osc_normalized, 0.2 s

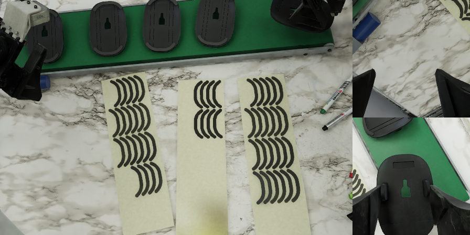R 546 -161 139, 33 77 -54, 92 -39 0, 66. L 362 375 164, 22 -28 -93, -58 -80 10, 86. Camera 4 0 852, 38 10 -92, 4 -99 -9

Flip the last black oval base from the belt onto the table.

[-0.083, 0.102, 0.041, 0.135, 0.127, -0.132, -0.16, -0.051, -0.122, 0.010, -0.166, -0.016, 0.124, -1.00]
